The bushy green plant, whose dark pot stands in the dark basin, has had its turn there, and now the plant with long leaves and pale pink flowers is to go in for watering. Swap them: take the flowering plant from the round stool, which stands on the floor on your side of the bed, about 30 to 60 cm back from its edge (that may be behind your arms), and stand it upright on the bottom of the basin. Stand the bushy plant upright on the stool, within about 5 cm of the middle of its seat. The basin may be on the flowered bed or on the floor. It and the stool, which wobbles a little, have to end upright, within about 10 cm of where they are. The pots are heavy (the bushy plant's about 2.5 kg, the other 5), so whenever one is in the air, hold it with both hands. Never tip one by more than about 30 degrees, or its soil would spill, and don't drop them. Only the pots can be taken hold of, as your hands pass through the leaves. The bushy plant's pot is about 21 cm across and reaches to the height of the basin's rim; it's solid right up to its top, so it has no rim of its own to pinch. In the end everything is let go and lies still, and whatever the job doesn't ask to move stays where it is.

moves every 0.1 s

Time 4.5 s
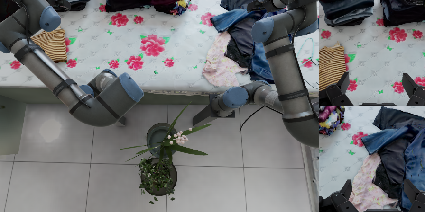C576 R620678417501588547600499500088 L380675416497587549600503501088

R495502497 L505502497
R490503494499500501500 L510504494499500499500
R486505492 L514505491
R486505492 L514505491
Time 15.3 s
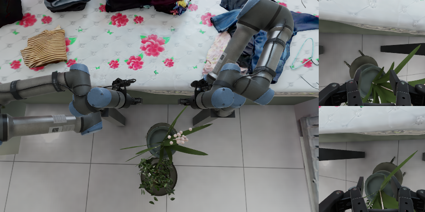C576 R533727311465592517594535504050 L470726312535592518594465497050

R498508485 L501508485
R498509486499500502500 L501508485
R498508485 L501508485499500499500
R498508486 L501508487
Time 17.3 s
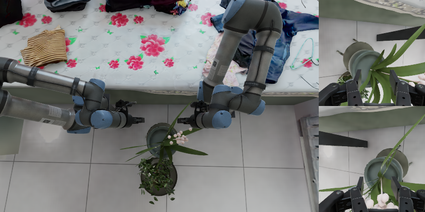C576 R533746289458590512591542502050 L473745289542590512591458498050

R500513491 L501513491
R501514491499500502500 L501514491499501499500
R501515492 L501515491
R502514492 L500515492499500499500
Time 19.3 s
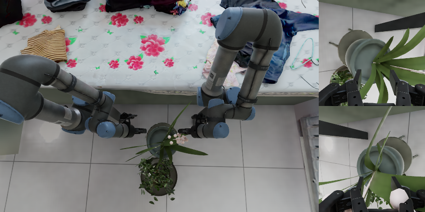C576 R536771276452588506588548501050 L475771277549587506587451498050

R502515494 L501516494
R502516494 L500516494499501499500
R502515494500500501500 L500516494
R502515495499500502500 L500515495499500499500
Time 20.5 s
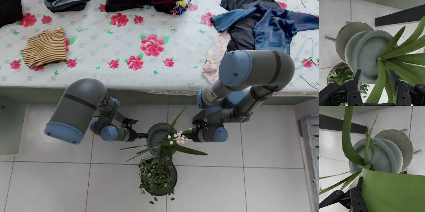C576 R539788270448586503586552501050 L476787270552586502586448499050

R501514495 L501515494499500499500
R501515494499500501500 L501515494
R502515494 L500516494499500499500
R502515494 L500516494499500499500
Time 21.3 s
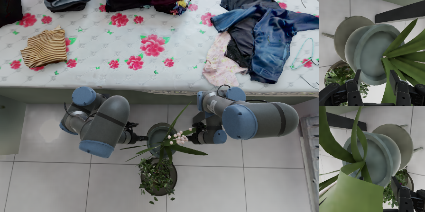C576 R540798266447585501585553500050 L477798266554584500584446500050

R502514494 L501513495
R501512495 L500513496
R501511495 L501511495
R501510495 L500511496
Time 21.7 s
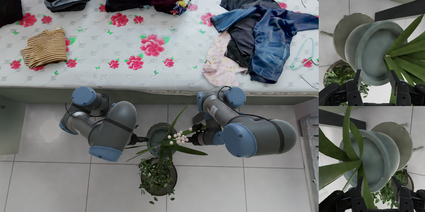C576 R541802264446584501584554500050 L477802264555584499584445500050

R501509496 L501509496
R501508496 L501508497
R501507497 L501507497
R501506496 L500507498
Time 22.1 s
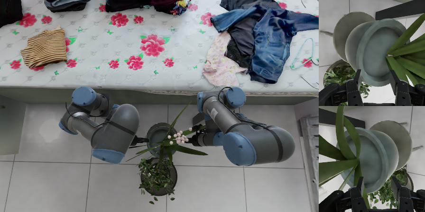C576 R541805263446584501584554500050 L477805263555584499584445500050

R501506497 L500506498
R501505497 L500506498
R501505498 L500505498
R501504498 L500505498
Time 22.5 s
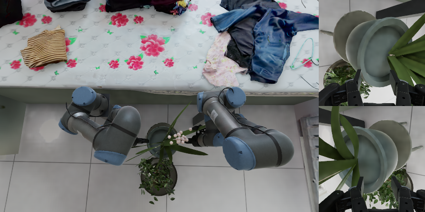C576 R541807263446584501584554500050 L477807263555584499584445500050

R501504497 L500504498
R500504498 L501504498
R500504498 L500503499
R500504498 L500503499
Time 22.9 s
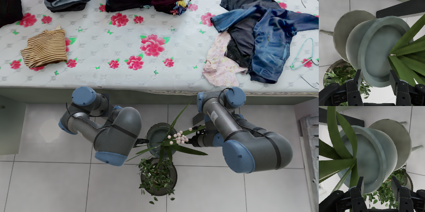C576 R542808262446584501584554500050 L477808262555584499584445500050

R501503498 L500503499
R501503498 L501503499
R501503498 L500503499
R500503498 L500503499
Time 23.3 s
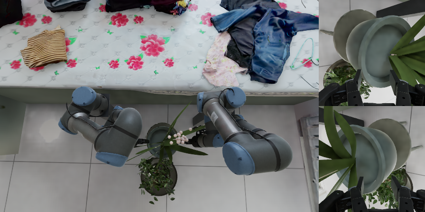C576 R542809262446584501584554500050 L477809262555584499584445500050

R500503498 L500503499
R500503499 L501503499
R500503499 L500503499
R501503498 L500503499
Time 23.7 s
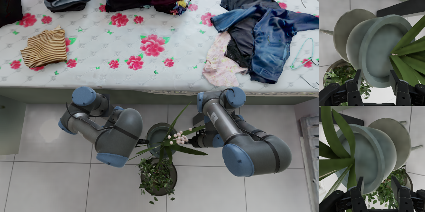C576 R542810261446584501584554500050 L477810261555584499584445500050

R501502498 L500503499
R501502499 L501502499
hold
hold
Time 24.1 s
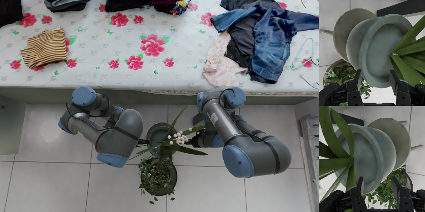C576 R542811261446584501584554500050 L478810261555584499584445500050

hold
hold
R497506500 L500506501
R495511501 L500511501
R493515502 L501515502
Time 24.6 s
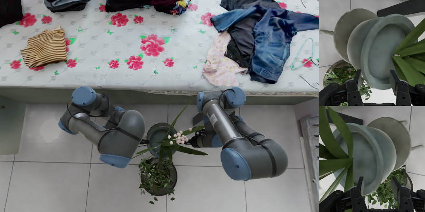C576 R541813261446584500584554500050 L478813262555584500584445500050

R493515502 L502515501
R492515502 L502515502
R494510501 L501510501
R495509501 L502509501
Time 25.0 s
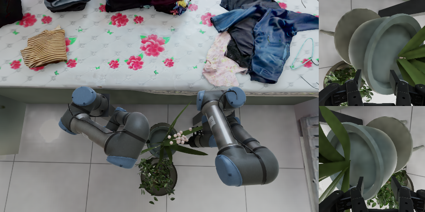C576 R539818262446584500584554500050 L478818262555584500584445500050

R495510501 L502510500
R494513502 L503513501
R494512501 L502512501
R494510501 L503510501
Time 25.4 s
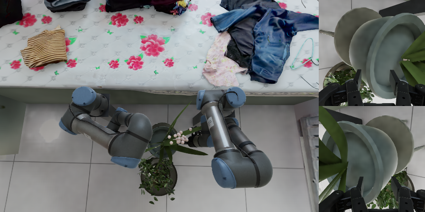C576 R537822262446584500584554500050 L479822262555584500584445500050

R495509501 L502509500
R495508501 L502508501
R497506501 L501505500
R497505501 L502505500
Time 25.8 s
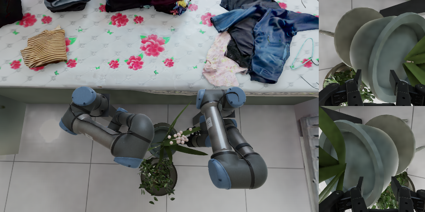C576 R536824262446584500584554500050 L479824263555584500584445500050

R498505501 L502505500
R497506500 L502506500
R497505500 L502505500
R497505500 L502504499
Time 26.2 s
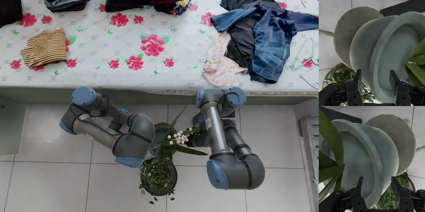C576 R535826262446584500584554500050 L480826263555584500584445500050

R497504501 L502505500
R498504501 L502504500
R498503501 L502504500
R498503500 L501503500
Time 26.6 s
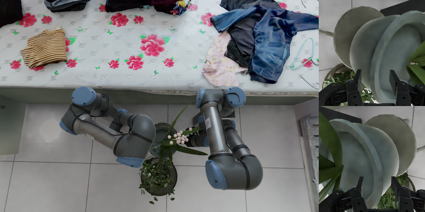C576 R534828262446584500584554500050 L480828263555584500584445500050

R498503500 L501502500
R498503500 L501502500
R499503500 L502502500
R498502500 L502503500
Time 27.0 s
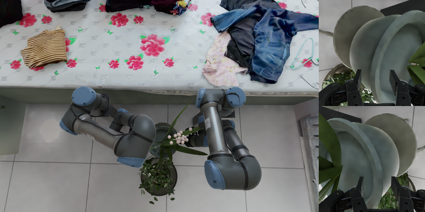C576 R534829262446584500584554500050 L481829263555584500584445500050

R498502501 L502503500
R498502501 L501502499
R499503501 L501502500
R499503500 L501502500
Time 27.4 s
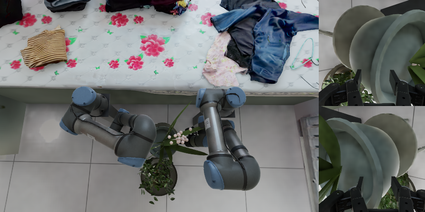C576 R534830262446584500584554500050 L481829263555584500584445500050

R498503500 L501503500
R498502500 L502503500
R498502500 L502503500
R499501500500500500474 L501501500500500500474
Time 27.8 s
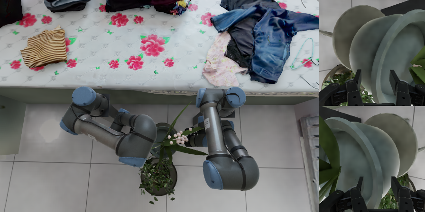C576 R533830262446584500584554500050 L482831263555584500584445500050

R499501500500500500474 L500500499500500500474
R500500501500500500475 L500500500500500500474
R500500500500500500491 L501499500500500500489
hold
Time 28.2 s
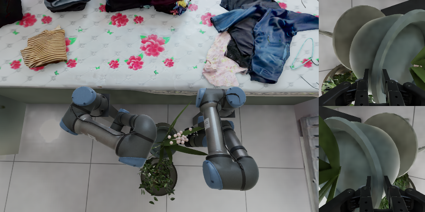C576 R533831262446584500584554500024 L482831263555584500584445500025

hold
hold
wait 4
R500500501500500500493 L500500500500500500493
R500500501500500500493 L500500500500500500493
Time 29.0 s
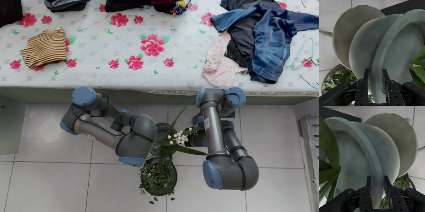C576 R533831262446584500584554500022 L482830263555584500584445500022

R500500501500500500493 L500500500500500500493
hold
hold
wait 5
R500501501500500500480 L500500500500500500481
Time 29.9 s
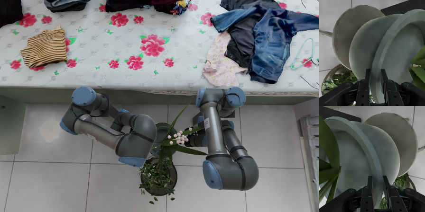C576 R533830262446584500584554500020 L482830263555584500584445500020

L500500500500500500481
L500500500500500500481
L500500500
L500500500
L500500500
hold
hold
L500500500
L500500500
L500500500
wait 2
R499500500
L501500500
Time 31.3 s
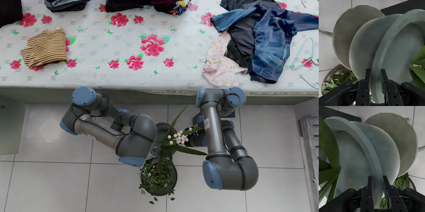C576 R533830262446584500584554500020 L482830263555584500584445500020

R499499500 L502499500
R498499500 L503498500
R498498500 L503497499
R497498499 L504496499
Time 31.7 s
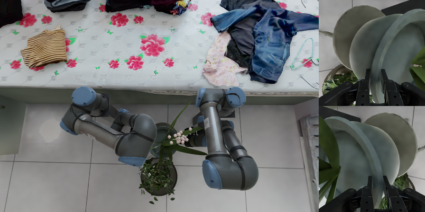C576 R533830262447585500585553500020 L482830263554584500584446499020

R497498499 L505496499
R497497499 L505495499
R497497498 L506495499
R497497498 L505494499
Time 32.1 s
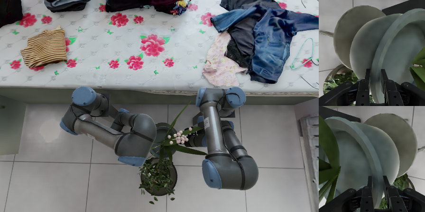C576 R533830262447585501585553500020 L482830263553585500585447499020

R497496499 L505494499
R497495498 L505493499
R497493499 L506492499
R497492499 L505490500
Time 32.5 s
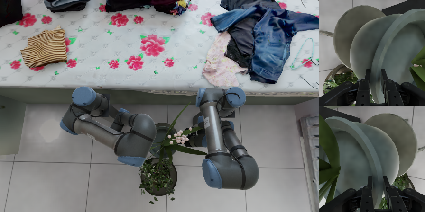C576 R533830262447585500585553500020 L482829263553585500585447499020

R497489499 L505488500
R497488499 L505487500
R497486499 L505485499
R497485499 L505483499
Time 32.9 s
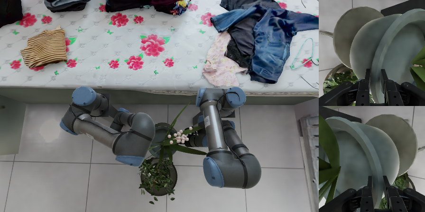C576 R533826262447585500585553500020 L482826263553585500585447499020

R497485499 L505483499
R497486499 L505484499
R497489499 L506487499
R497491499 L506489499
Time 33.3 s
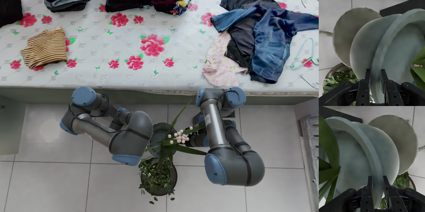C576 R533822262447585500585553500020 L482822263553585500585447499020

R498494499 L506492499
R497496499 L506494499
R497497499 L506495499
R497497499 L505495500
R497497499 L505495500
R497497499 L505495500
R497497499 L506495499
R497497499 L506495499
R497497499 L505495499
R497497499 L505495499
R497497499 L505495499
R497497499 L506496499
R497497499 L506496499
R497497499 L505494499
R497496499 L504493499
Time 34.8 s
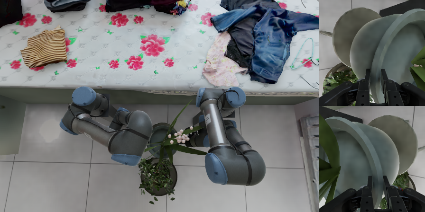C576 R533822262447585501585553500020 L482822263553585500585447499020

R497493500 L504491500
R497491501 L504490500
R497489501 L504488501
R497488501 L504487501
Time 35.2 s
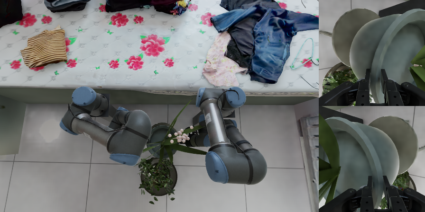C576 R533819263447585500585553500020 L481819263553585500585447499020

R497486501 L504485501
R497485501 L504484501
R496483501 L503482501
R496482502 L503481502
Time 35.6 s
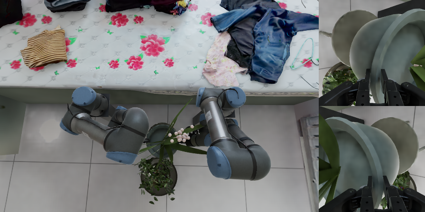C576 R533815263447585500585553500020 L481815264553585500585447499020

R496481502 L503480502
R497481502 L504480502
R497481501 L504480501
R497483501 L504481501
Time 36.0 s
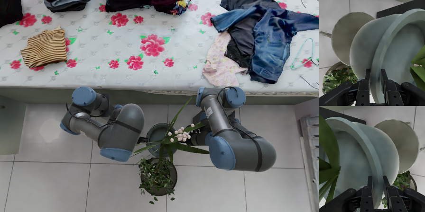C576 R532809264447585500585553500020 L481809265553585500585447499020

R496483501 L503481501
R496482502 L503481502
R496481501 L503479502
R497481501 L504479502
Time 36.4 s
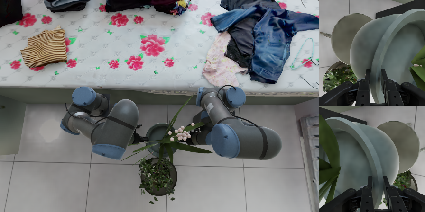C576 R532804265447585501585553500020 L480803265553585500585447499020

R497481501 L504479501
R497483501 L504481501
R496483501 L503482501
R496483501 L503481502
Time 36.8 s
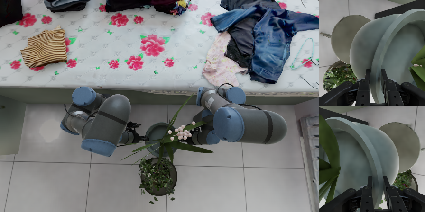C576 R532798266447585501585553500020 L480798266553585500585447499020

R497481501 L504480502
R497481501 L504479502
R497481501 L504480502
R496482500 L503481502
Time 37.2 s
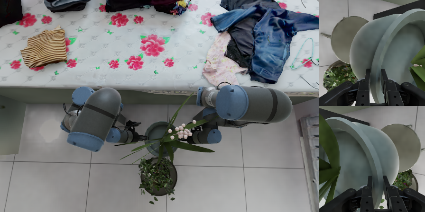C576 R531792267447585501585553500020 L480792267553585500585447499020

R496482500 L504481502
R496482500 L504480502
R496480499 L504479501
R496480499 L504479501
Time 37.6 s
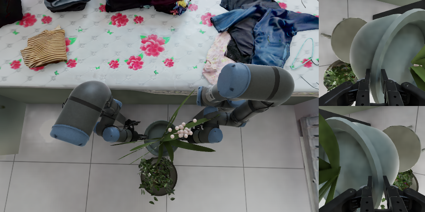C576 R531787268447585501585553501020 L479786268553585500585447499020

R496480499 L504479501
R496482499 L504481502
R496482498 L504480502
R496481499 L505480502
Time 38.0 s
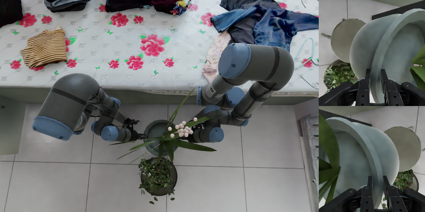C576 R531781268447585501585553501020 L479781269553585500585447499020

R496480498 L505478501
R496480499 L505479502
R496480498 L504479501
R496480499 L505479502
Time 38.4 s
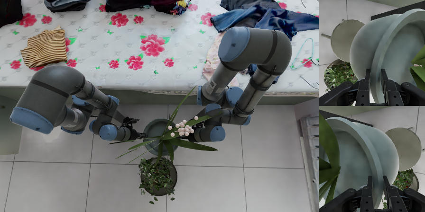C576 R530776269447585501585553501020 L479775269553585500585447499020

R496480499 L505479501
R496480499 L505479502
R496479499 L505478501
R496479499 L505478501
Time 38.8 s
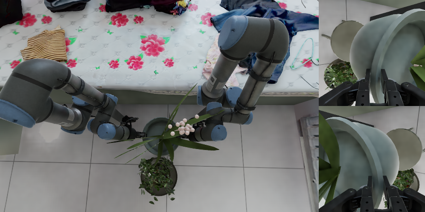C576 R530770270447585501585553501020 L478770270553585500585447499020

R496479499 L505478501
R496480499 L506479501
R496479499 L505478501
R496479499 L506478501
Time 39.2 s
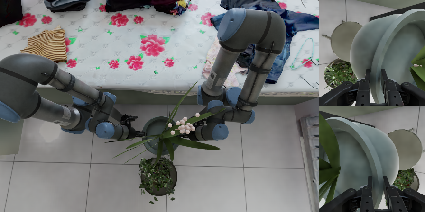C576 R530764271447585501585553501020 L478764271553585500585447499020

R496478499 L505477502
R496479499 L505477502
R496478499 L505477502
R496480499 L505478501
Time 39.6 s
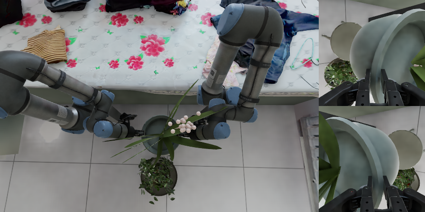C576 R529758271447585501585553501020 L478758272553585500585447499020

R496480500 L505478502
R496479501 L505477502
R496478501 L505477503
R496478501 L505477503
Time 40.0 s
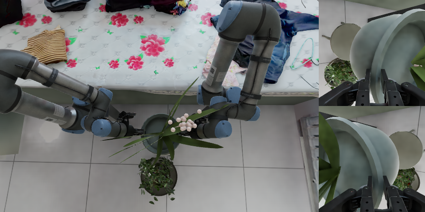C576 R529753273447585501585553501020 L477753273553585500585447499020

R496479501 L505477503
R496480501 L505477503
R496480502 L505478503
R496479503 L505477504
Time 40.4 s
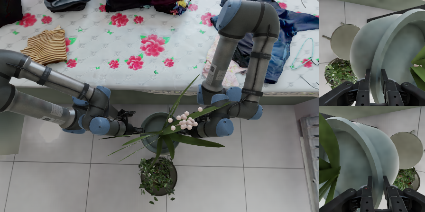C576 R529748274447585501585553501020 L477747274553585500585447499020

R496478503 L505477505
R496478503 L505476505
R496479503 L505477505
R496480503 L505478505
